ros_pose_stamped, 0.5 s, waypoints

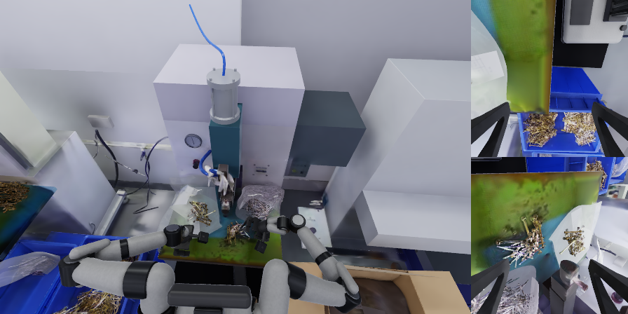R 370 -104 175, 10 66 -75, 8 74 66, 90. L 299 181 171, 0 0 -100, -100 0 0, 89. Camera -122 -59 1201, 69 2 -72, 3 -100 0
right_pose: {position: {x: 0.3701, y: -0.1043, z: 0.1751}, orientation: {x: 0.055, y: 0.933, z: 0.354, w: 0.031}}
right_gripper: {position: 0.0895}
left_pose: {position: {x: 0.2993, y: 0.1814, z: 0.1709}, orientation: {x: 0.708, y: -0.706, z: 0.000, w: 0.001}}
left_gripper: {position: 0.0892}

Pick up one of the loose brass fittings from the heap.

right_pose: {position: {x: 0.3542, y: -0.0780, z: 0.1614}, orientation: {x: 0.027, y: 0.932, z: 0.360, w: 0.012}}
right_gripper: {position: 0.0893}
left_gripper: {position: 0.0889}
